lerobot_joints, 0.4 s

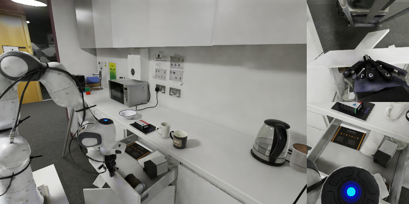R joints 15 6 -29 -157 17 163 -31, 380 -120 -80, 3 2 -100, -2 100 1, 1. Camera 83 -775 578, 65 70 -30, 74 -67 2
{"j1.pos": 14.8, "j2.pos": 6.1, "j3.pos": -29.5, "j4.pos": -157.1, "j5.pos": 16.8, "j6.pos": 163.3, "j7.pos": -31.4, "grip.pos": 1}

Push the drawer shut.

{"j1.pos": 6.5, "j2.pos": 16.7, "j3.pos": -15.7, "j4.pos": -146.0, "j5.pos": 37.0, "j6.pos": 169.3, "j7.pos": -45.7, "grip.pos": 1}
